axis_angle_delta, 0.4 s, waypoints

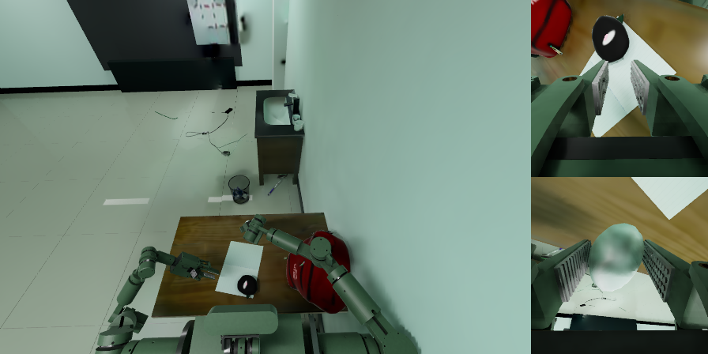R 613 50 143, 41 24 -88, -47 88 2, 53. L 344 211 153, 0 -64 -77, -50 66 -56, 24. Camera -53 -62 1267, 69 0 -72, -2 -100 -2

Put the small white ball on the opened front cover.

right position: -11.5 2.5 -7.1; rotation: -0.39 0.44 0.81 14.8; gripper: 4.8
left position: 0.0 0.0 0.0; gripper: 2.6
